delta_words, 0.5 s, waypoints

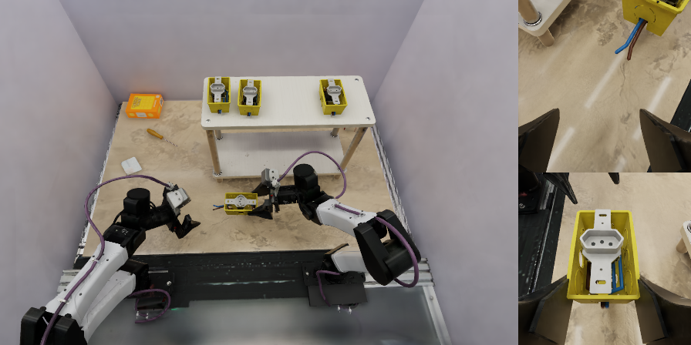R -1 842 374, -98 19 -2, -1 6 100, 61. L -197 870 354, 73 45 51, 57 0 -82, 86. Camera 983, 2 87 50, 100 -3 0

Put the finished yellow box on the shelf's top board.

R right 27 up 99 away 6 tipaway 2 cw 6 close 10 L left 8 up 7 near 2 tipnear 1 ccw 5 tipleft 1 open 1
